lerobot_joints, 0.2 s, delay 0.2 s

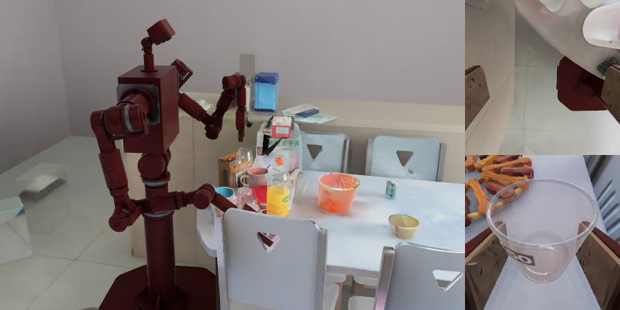R joints 101 -87 -87 -94 -1 50 4, 507 -348 35, 81 -9 -58, -10 -99 0, 43. L joints 43 73 -65 -112 -52 140 -52, 337 407 172, 1 -2 -100, 0 -100 2, 74. Camera 530 -1837 897, -10 93 -34, 99 11 0
{"right_j1.pos": 100.7, "right_j2.pos": -86.9, "right_j3.pos": -86.9, "right_j4.pos": -93.5, "right_j5.pos": -0.8, "right_j6.pos": 49.9, "right_j7.pos": 3.7, "right_grip.pos": 58, "left_j1.pos": 42.9, "left_j2.pos": 73.3, "left_j3.pos": -64.5, "left_j4.pos": -112.4, "left_j5.pos": -52.5, "left_j6.pos": 140.2, "left_j7.pos": -51.8, "left_grip.pos": 100}

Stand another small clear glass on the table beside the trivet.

{"right_j1.pos": 100.7, "right_j2.pos": -86.9, "right_j3.pos": -86.9, "right_j4.pos": -93.5, "right_j5.pos": -0.8, "right_j6.pos": 49.8, "right_j7.pos": 3.7, "right_grip.pos": 77, "left_j1.pos": 42.9, "left_j2.pos": 73.3, "left_j3.pos": -64.5, "left_j4.pos": -112.4, "left_j5.pos": -52.5, "left_j6.pos": 140.2, "left_j7.pos": -51.8, "left_grip.pos": 100}
